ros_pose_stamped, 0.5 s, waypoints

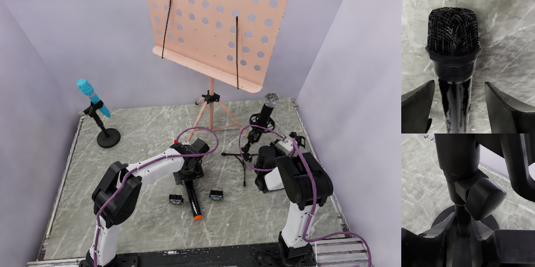R 397 -393 79, 65 -75 -12, -76 -65 -4, 16. L 307 18 31, 28 6 -96, 23 -97 1, 62. Camera -84 -25 924, 57 -2 -82, -6 -100 -2
right_pose: {position: {x: 0.3968, y: -0.3926, z: 0.0788}, orientation: {x: 0.674, y: -0.325, z: 0.609, w: 0.262}}
right_gripper: {position: 0.0157}
left_pose: {position: {x: 0.3065, y: 0.0176, z: 0.0306}, orientation: {x: -0.982, y: -0.117, z: -0.145, w: 0.014}}
left_gripper: {position: 0.0617}

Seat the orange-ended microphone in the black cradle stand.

right_pose: {position: {x: 0.3970, y: -0.3927, z: 0.0786}, orientation: {x: 0.675, y: -0.325, z: 0.608, w: 0.263}}
right_gripper: {position: 0.0000}
left_pose: {position: {x: 0.3056, y: 0.0208, z: 0.0231}, orientation: {x: -0.983, y: -0.107, z: -0.147, w: 0.015}}
left_gripper: {position: 0.0211}
